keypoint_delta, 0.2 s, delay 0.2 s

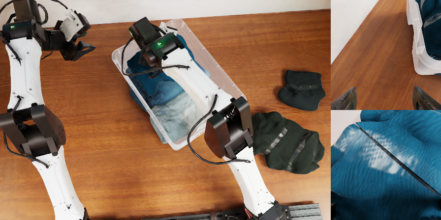R -13 780 473, 4 88 48, 96 10 -25, 79. L -244 727 507, 61 65 44, 53 7 -84, 56. Camera 903, 0 94 35, 100 0 0

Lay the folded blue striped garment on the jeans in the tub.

R503520507548509488474496504 L500500500498500504502500496
